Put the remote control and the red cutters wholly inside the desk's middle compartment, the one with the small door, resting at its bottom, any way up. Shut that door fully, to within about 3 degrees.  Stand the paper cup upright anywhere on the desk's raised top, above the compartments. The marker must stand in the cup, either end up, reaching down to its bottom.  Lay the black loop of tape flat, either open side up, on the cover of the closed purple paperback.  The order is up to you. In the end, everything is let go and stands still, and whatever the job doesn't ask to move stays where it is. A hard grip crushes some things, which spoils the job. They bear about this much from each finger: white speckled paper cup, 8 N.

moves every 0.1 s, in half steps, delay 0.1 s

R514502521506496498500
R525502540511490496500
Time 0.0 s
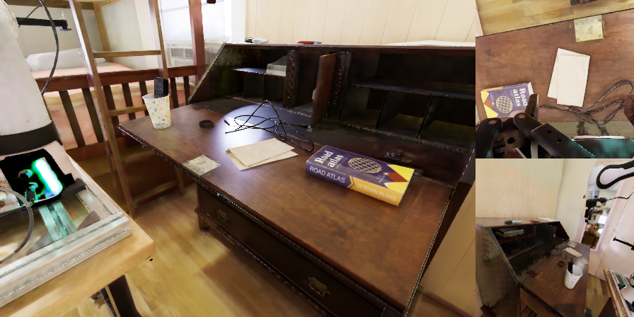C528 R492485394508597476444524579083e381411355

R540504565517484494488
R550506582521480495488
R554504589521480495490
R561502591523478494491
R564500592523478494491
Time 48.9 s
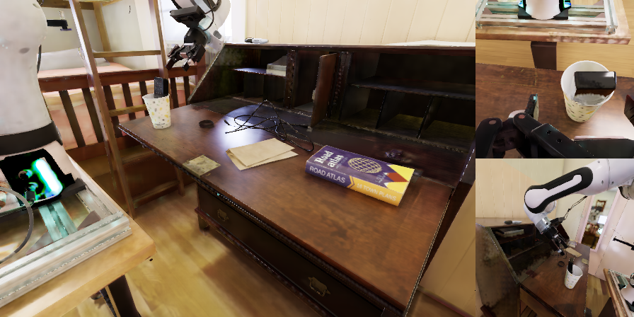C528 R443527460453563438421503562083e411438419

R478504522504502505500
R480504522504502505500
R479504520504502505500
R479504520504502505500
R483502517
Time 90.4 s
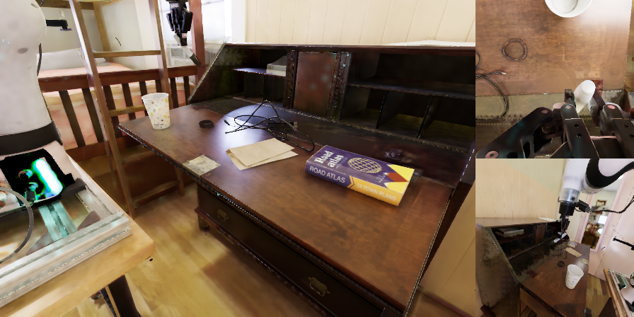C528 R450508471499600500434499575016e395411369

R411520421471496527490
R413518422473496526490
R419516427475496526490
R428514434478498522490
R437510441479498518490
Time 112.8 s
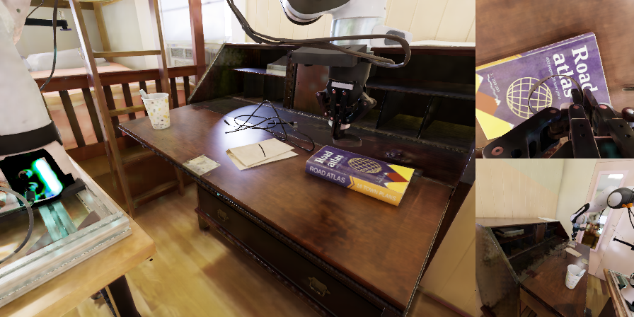C528 R556553371501600497449503586004e446439384

R530530488507500502496
R525524493507498502496
R522518501507498502496
R518516504507498502496
R515518505509498501496
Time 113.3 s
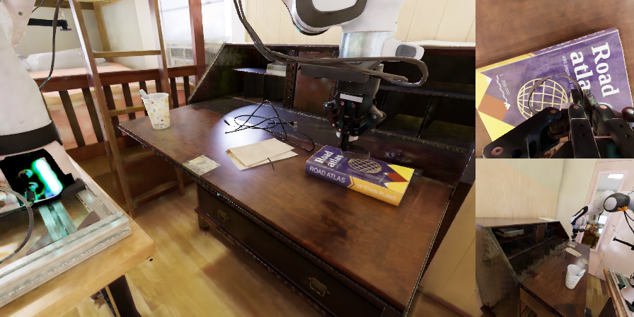C528 R559558368501600496450503586004e450444382

R511520507509498501496
R510522505509500501496
R512520504507500502496
R513514506506500500496
R512510509508498499496
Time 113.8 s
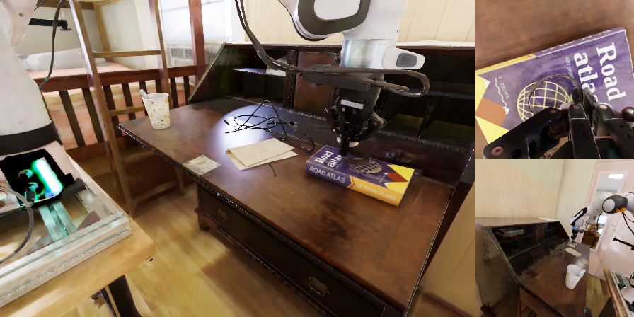C528 R560561367500600497449503586004e452445382

R512504509508500499525
R512502509508500499525
R511502507508500499524
R509502507508500499515
R506504506506498500506
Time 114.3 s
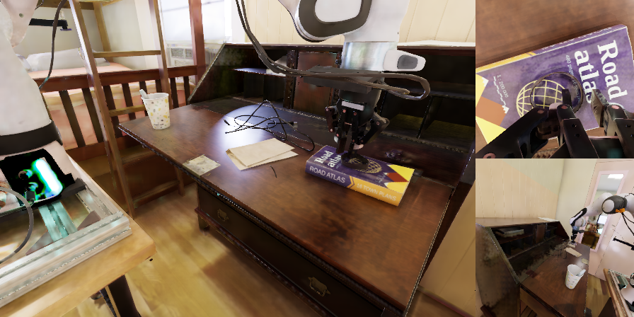C528 R560562368500600498450502586026e452446382

R503502503
R501502504
hold
hold
hold
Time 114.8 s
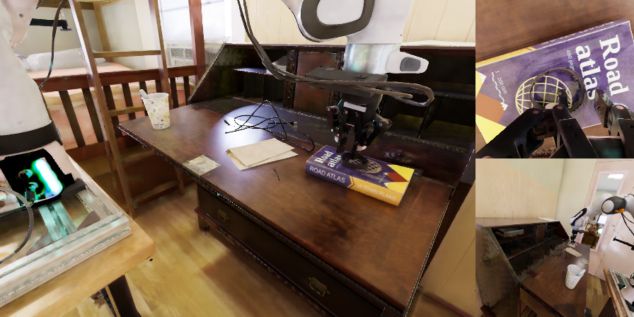C528 R561562368500600500449500586029e453447381

hold
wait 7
R499474498
R499450498
R485410495500506506500
R468378494500510511500
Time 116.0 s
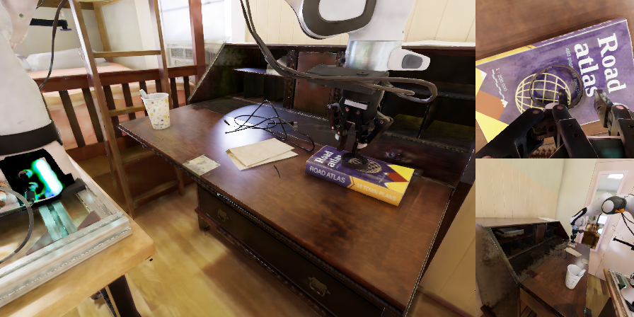C528 R562560368500600501449499586029e452446381

R439360490501520521500
R416354489501528527500
R404382498500530530500
R403412507500530530500
R404438517497530529500
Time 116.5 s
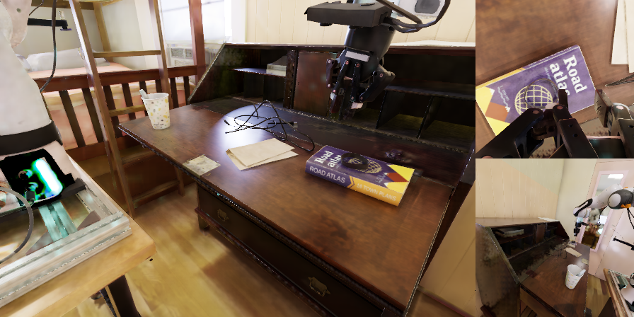C528 R549535368484598507461487591029e446437378

R406466529497528527513
R405486537495526527513
R401496543496526525511
R420502532496520518500
R419502535496520518500
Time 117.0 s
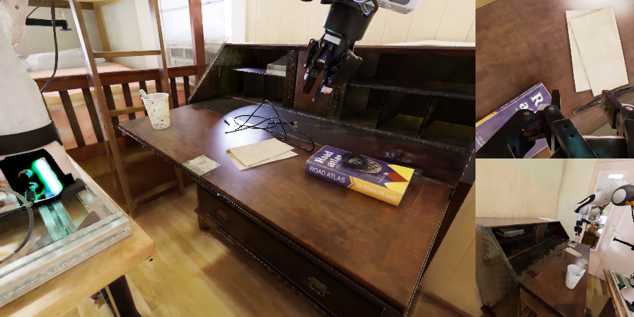C528 R536531375470595510475481595042e443434378

R414502539498522518500
R404502546499524522500
R419502541499520515500
R418500544500522517511
R413502547500524517511
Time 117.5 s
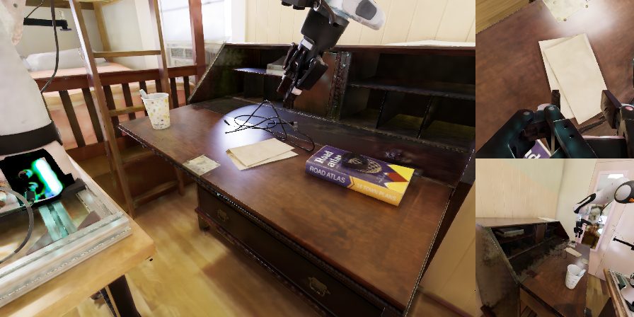C528 R523532382459590514487479597044e439431380

R405502555501526521509
R420502543502522516500
R418502546502522516500
R413502547500524517500
R403502555501526521500
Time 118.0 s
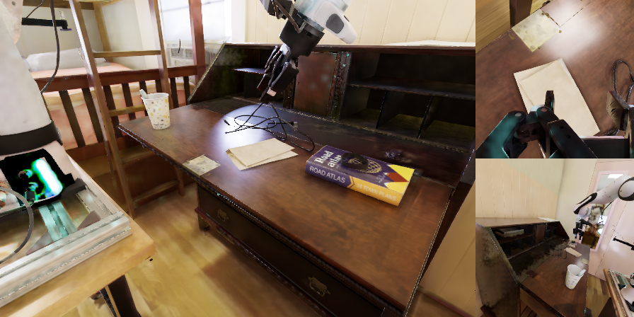C528 R512533390451585519498477597053e436429380

R418500546500520517500
R417500548500520517510
R413502549500522519510
R405502555499526522508
R420502543500522517500
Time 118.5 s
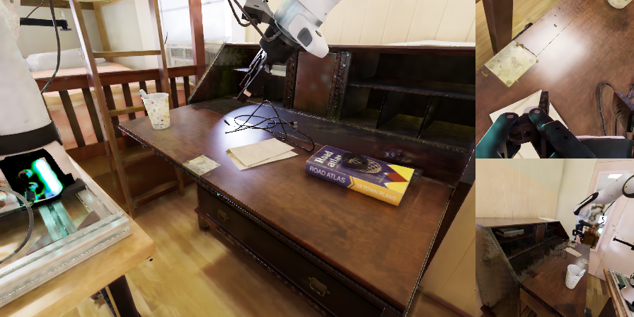C528 R498535399443577527512475596063e432426380

R416502544498522518500
R413500547498522518500
R403502555499524522500
R418500544498520518500
R416502544498522518511
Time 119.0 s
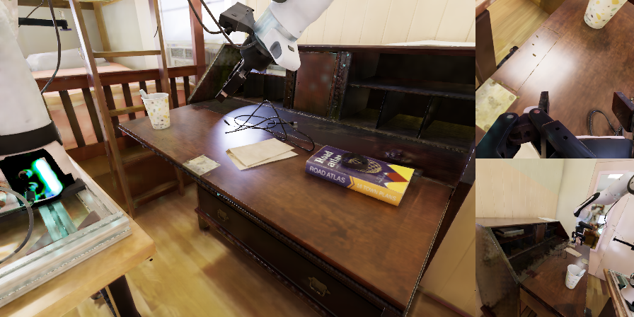C528 R487536407438571534523476594063e429424380

R413502547498524520511
R404502553497526522509
R419502541495520517500
R417502542495520517500
R417504546496522518500
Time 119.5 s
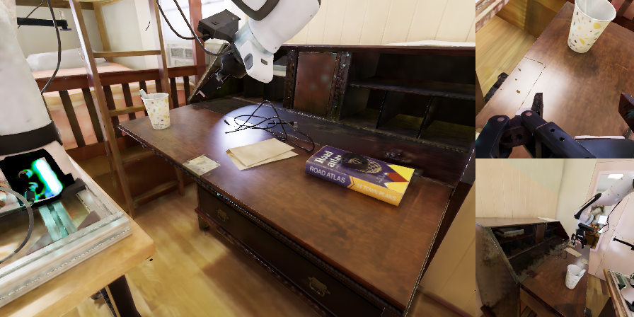C528 R473536416433561542536478591074e425421379

R408506553497526520500
R423508542495522515500
R421512540495522515509
R420514543493524517509
R412516550494526519507
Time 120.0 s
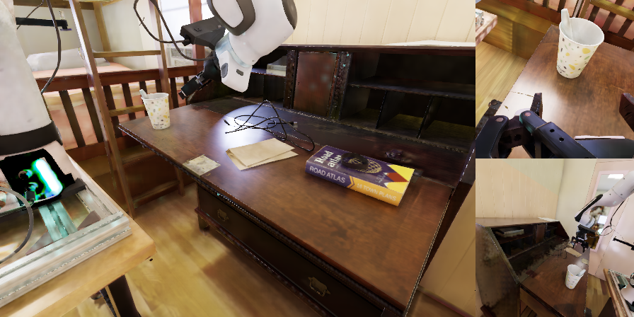C528 R460537425430551550548481586083e422420379

R427516538493520515500
R427528538493522517500
R429540540492524520500
R423552546493526524500
R437548533491520518500
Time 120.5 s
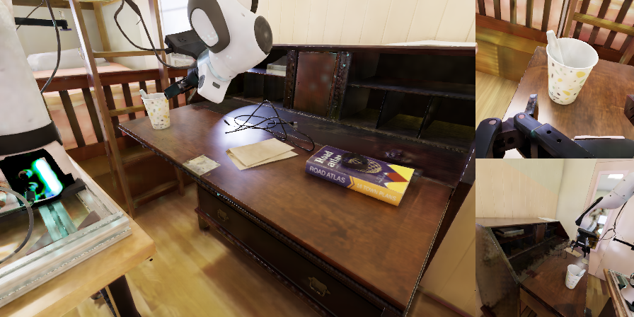C528 R449540434431541560560485579083e422420380

R446562527490518519500
R457568522491518518500
R462572520491518518500
R465572514491514516500e536528525
R470564511491510512500e533524520
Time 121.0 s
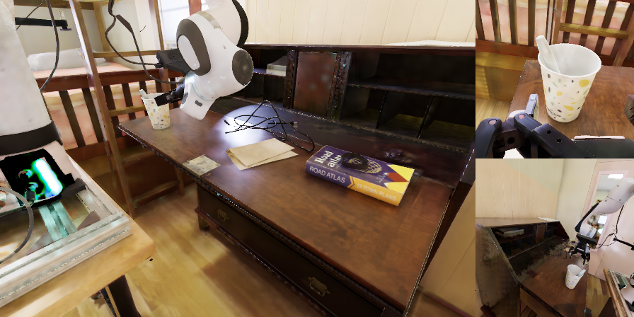C528 R442546439433533566568492573083e425422384

R475556507493510509500
R482546502494508506500
R485540499494508506500
R484538497493506505500
R485536499493506505500
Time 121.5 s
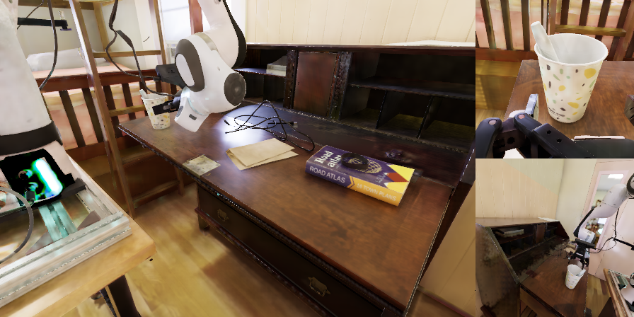C528 R440553442434529569572496570083e430427387

R485536499493506505500
R485534499493506505500
R487530494493504505500
R489524493492502503500
R491520493492502503500
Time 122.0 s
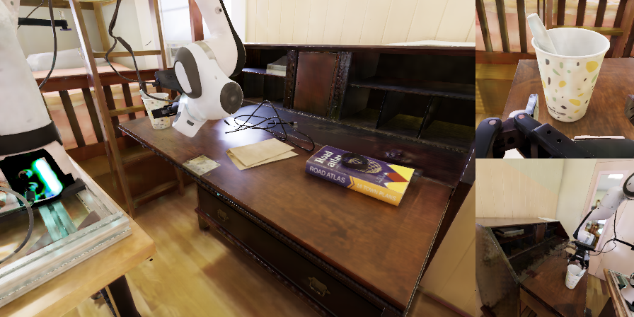C528 R439556443435528571573497568083e432429389

R491516493492502501500
R491516493492502501500
R491514493492502501500
R492510494494502502500
R494504496
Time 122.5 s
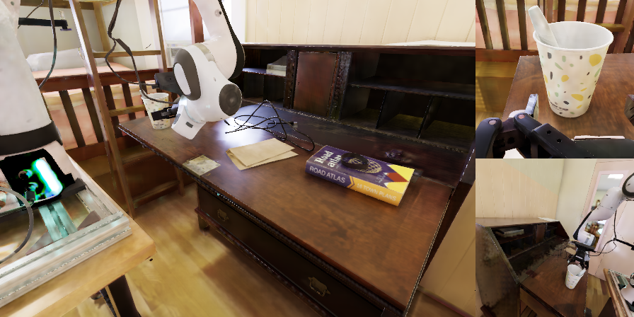C528 R438558442435529570573498568083e433429389

R497500497
hold
hold
hold
hold
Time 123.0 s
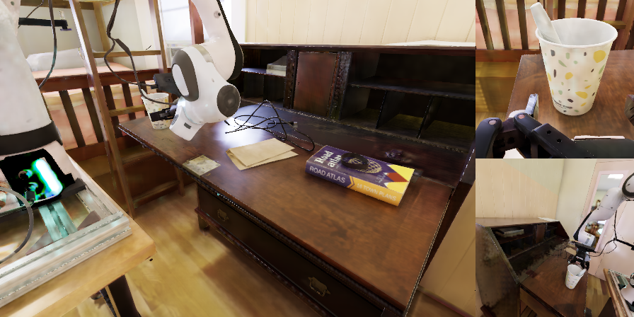C528 R437559442435530570574500567083e433429389

hold
hold
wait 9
R488510513
R479520524
R467528539
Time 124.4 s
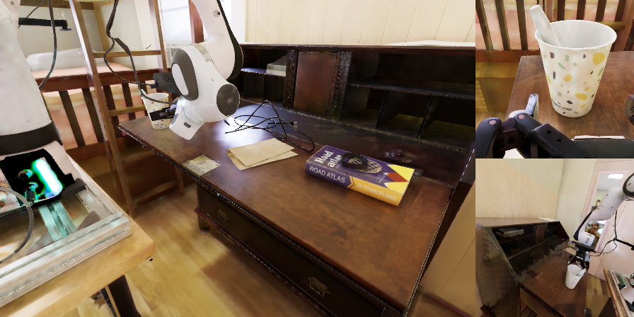C528 R437558443436529571574500567083e432429389

R459532546
R458532544
R460530542
R464526536
R466522535
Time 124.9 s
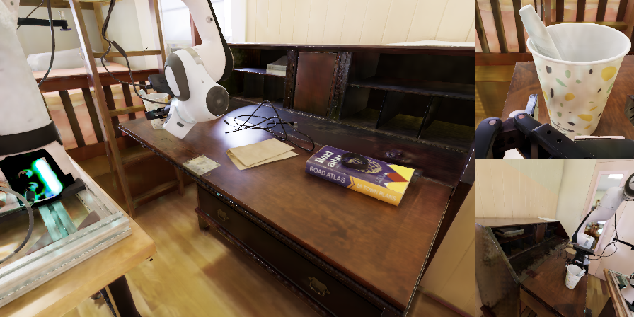C528 R430560451436529571574501567083e431429392

R467518533
R467518533
R476516523
R486514513
R494512506
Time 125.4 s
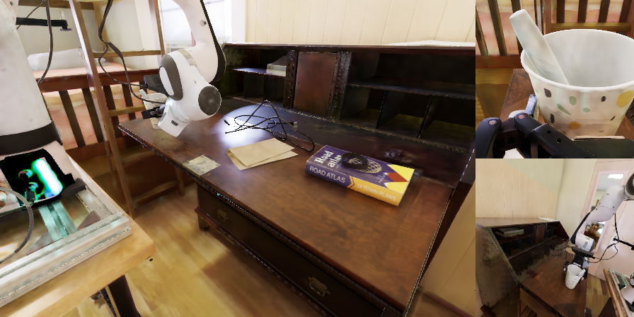C528 R425561456436529571574502567083e429429394

R499512503
R498512501501498497494
R498512501501498497494
R498510501
R500506500
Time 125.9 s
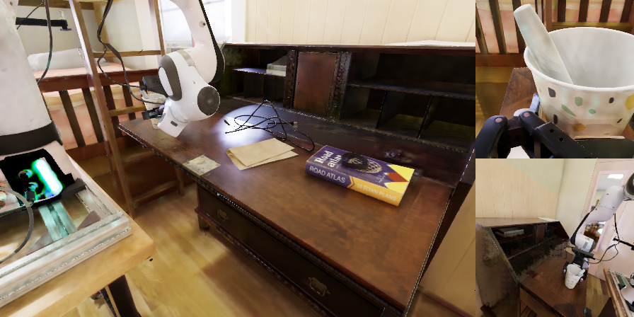C528 R424562457436530570574500567077e429430395

R504504501
R504500501
R505498502
R503498503
hold
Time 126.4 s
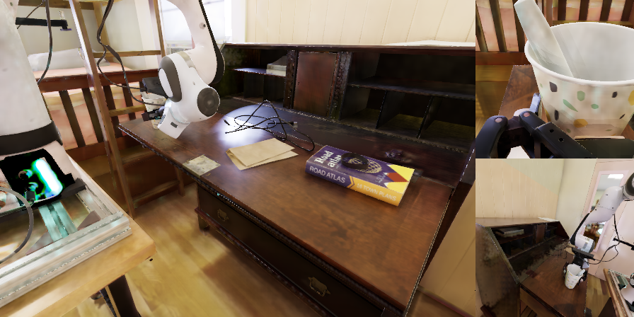C528 R425563457436530570574500567077e429430395

hold
R500486500
R500474500
R499462498
R499450498
R497436499
R492424496
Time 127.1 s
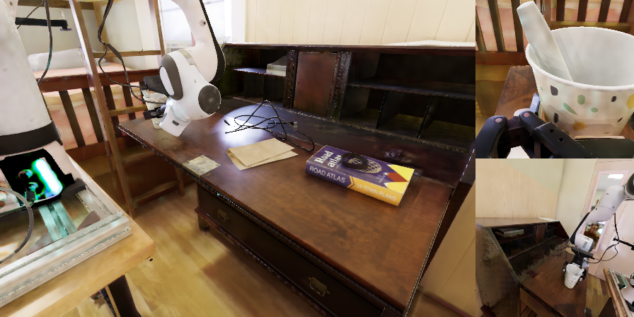C528 R426561458436530571574499567077e428429395

R488404491
R485388488
R484386484
R482392485
R481418483
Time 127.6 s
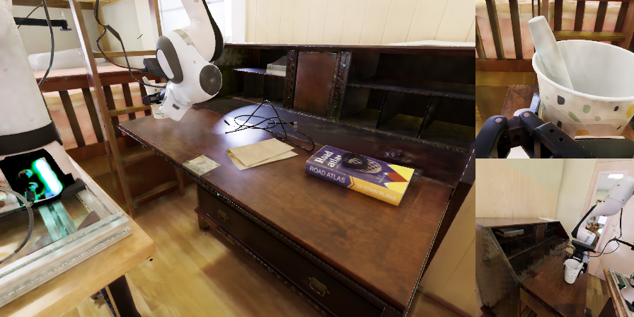C528 R427549459436530571574498567077e421422388

R479444482
R479466482
R481480483
R482484485
R485484486
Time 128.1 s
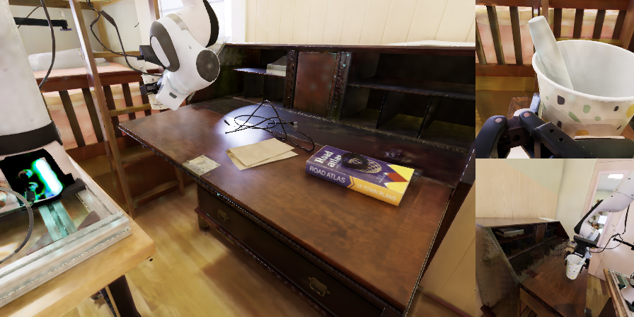C528 R426542458436530571574499567077e415418383

R488484489
R493484492
R496488495
R499494498
hold
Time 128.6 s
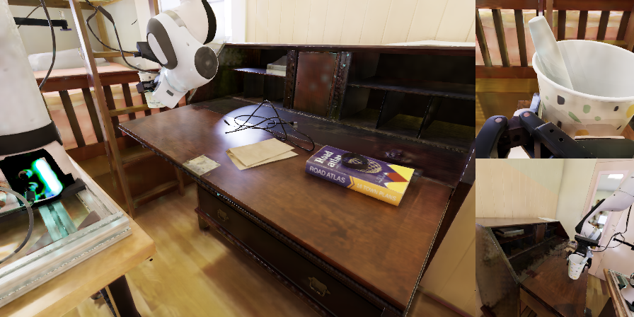C528 R424540457436530570574500568077e414417381

hold
R502504499
R503504501
R503504501
R503504501
R503504501
R503504501
R503504501
R503504501
R503504501
R503504501
R503502501
hold
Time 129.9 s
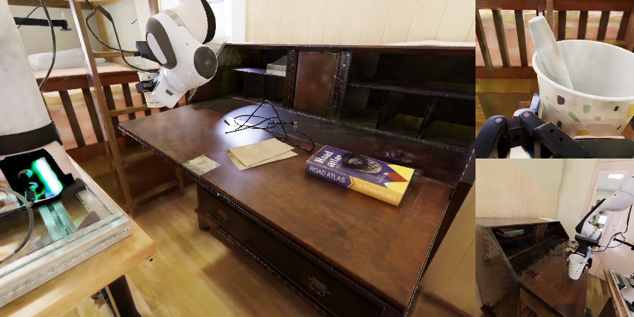C528 R424540456435530570574500568077e414417381

hold
hold
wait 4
R507480508500504500500
R516460516500508500500
R536426530500518500500
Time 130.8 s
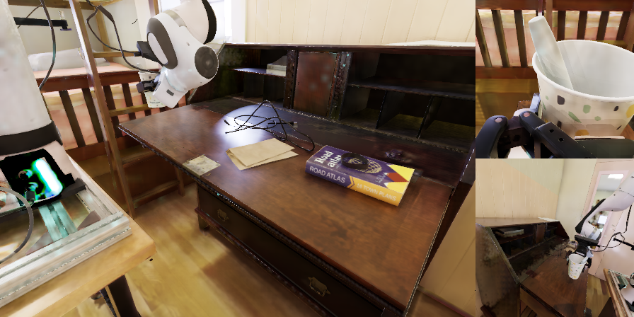C528 R425540457436530570574500568077e413417381

R553394543501526502500
R579378549500534500500
R598376549500536500500
R602400538497536499500
R600426531497532499500
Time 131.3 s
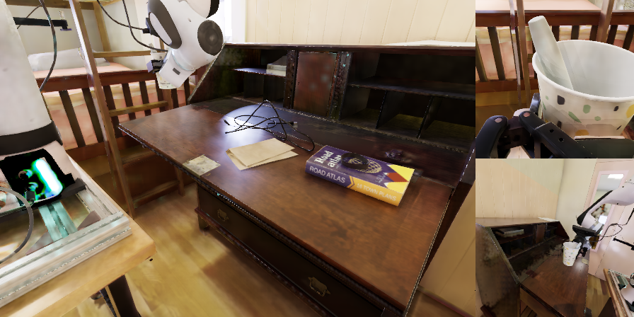C528 R439522466447528580583499556077e407414374

R596448526496530501500
R570470518496522501500
R572474519496522501500
R579474521496524501500
R591468525496526501500
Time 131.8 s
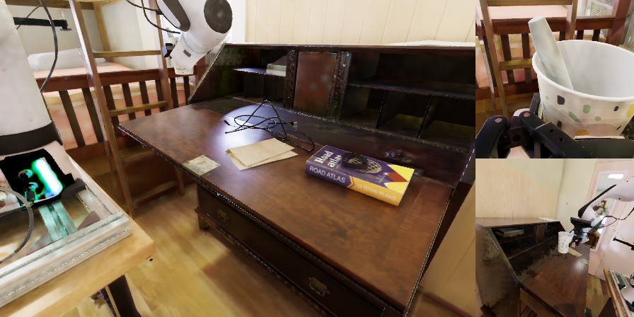C528 R453514469457528586589498545077e404413372

R575476520497520503500
R577476522497520503500
R584478523497522503500
R597474528497526503500
R578480523497522503500
